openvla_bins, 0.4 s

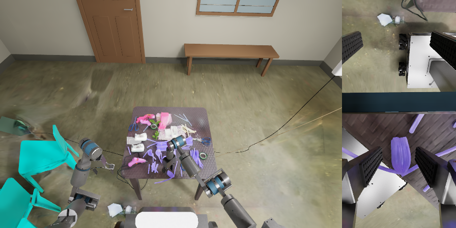R -17 420 1300, -4 66 75, 72 -51 48, 49. L -420 378 1131, 0 66 75, 100 -1 1, 93. Camera 1290, 2 -66 -75

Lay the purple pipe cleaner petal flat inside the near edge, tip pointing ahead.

130 132 132 128 128 128 135 128 128 128 128 128 128 255
